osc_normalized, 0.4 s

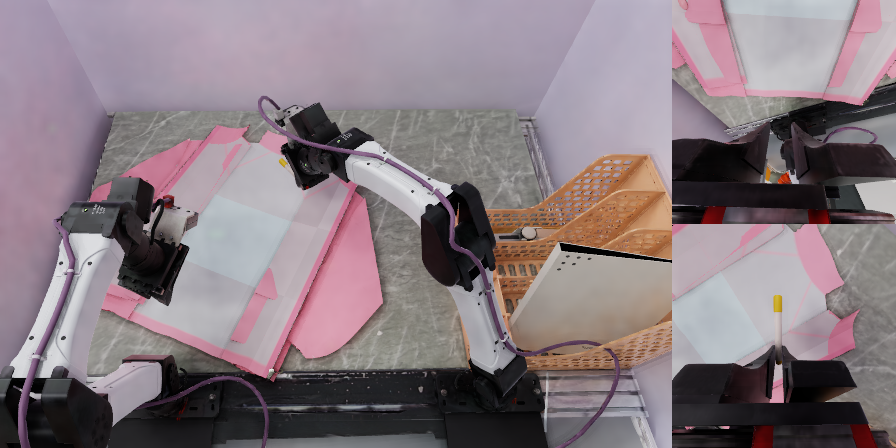R 431 57 120, 49 43 -76, 61 -79 -5, 10. L 152 304 155, 14 -6 -99, -34 -94 1, 34. Camera -177 8 937, 52 -3 -86, -2 -100 2

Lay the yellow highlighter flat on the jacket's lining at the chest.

[0.093, 0.275, -0.057, 0.065, -0.117, 0.102, 1.00, 0.000, 0.000, 0.000, 0.000, 0.000, 0.000, 0.23]
